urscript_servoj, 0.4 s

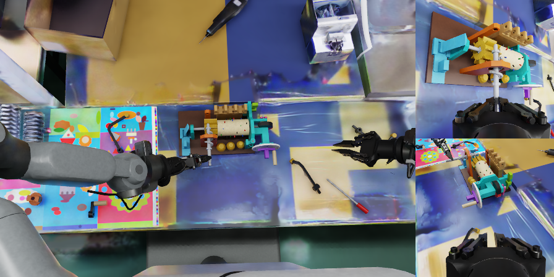R joints 81 5 -154 93 50 12 -44, 367 -345 151, 23 63 -74, 94 -35 -1, 15. L joints 153 52 -61 -107 -148 -14 8, 358 15 104, 28 -68 -68, 1 -70 71, 10. Camera 136 23 1135, 26 -1 -96, -3 -100 0
servoj([1.4058, 0.0931, -2.6946, 1.6196, 0.8656, 0.2135, -0.7596]) # right
rq_move(212) # right
servoj([2.6675, 0.9082, -1.0694, -1.8718, -2.5816, -0.2365, 0.1391]) # left
rq_move(228) # left

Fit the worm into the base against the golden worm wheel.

rq_move(209) # right
servoj([2.6628, 0.9176, -1.0805, -1.8377, -2.5970, -0.2034, 0.1469]) # left
rq_move(255) # left
